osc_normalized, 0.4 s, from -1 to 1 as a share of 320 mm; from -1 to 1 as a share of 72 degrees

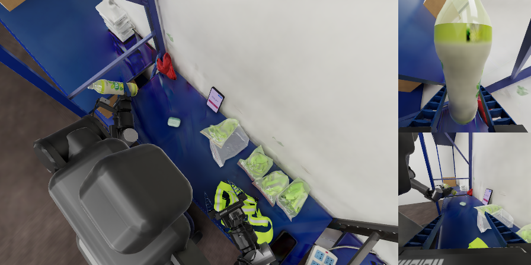R 229 -119 168, 21 98 -3, 98 -21 0, 100. L 201 538 85, 48 88 -6, 56 -25 79, 65. Camera 144 -105 1104, 18 21 -96, 76 -65 0

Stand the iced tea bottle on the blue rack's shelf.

[0.000, 0.000, 0.000, 0.000, 0.000, 0.000, -0.98, 0.005, 0.073, -0.008, 0.033, 0.075, 0.016, 0.52]
